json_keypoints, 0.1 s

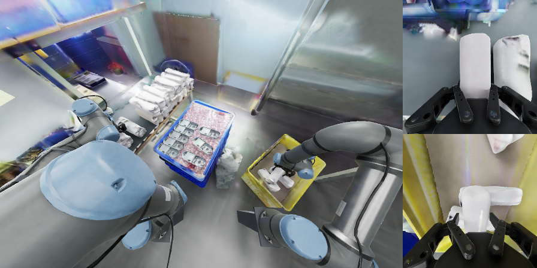R 345 -594 327, -14 16 -98, -76 -65 0, 79. L 426 578 771, 12 23 -97, 89 -45 0, 58. Camera 86 43 1364, 53 4 -85, 2 -100 -3
{"right": {"points": [361.3, -613.1, 444.3, 382.2, -562.1, 326.8, 306.9, -626.4, 327.2]}, "left": {"points": [411.9, 550.6, 886.9, 460.5, 560.5, 771.0, 391.1, 595.1, 770.7]}}

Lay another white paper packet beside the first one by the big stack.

{"right": {"points": [361.2, -612.8, 424.4, 380.6, -563.3, 306.8, 308.4, -625.3, 307.3]}, "left": {"points": [411.9, 550.5, 881.9, 465.7, 557.9, 766.0, 386.2, 597.6, 765.8]}}
